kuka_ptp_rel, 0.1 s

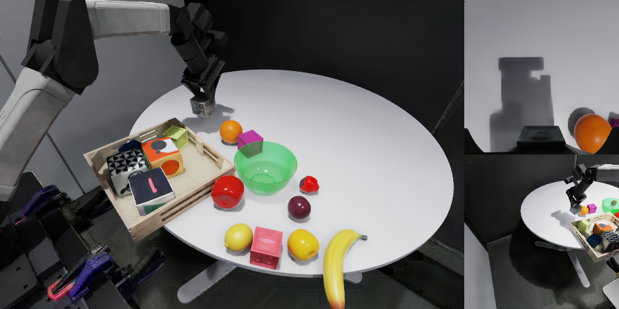R joints 10 145 135 -49 1 0, 567 99 125, 51 7 -86, 16 -99 1, 50. Camera 126 -430 484, 55 52 -65, 68 -73 0

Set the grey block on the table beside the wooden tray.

PTP_REL {A1 -0.05, A2 1.23, A3 0.56, A4 -0.11, A5 -0.11, A6 -0.02}
GRIP(43.1)
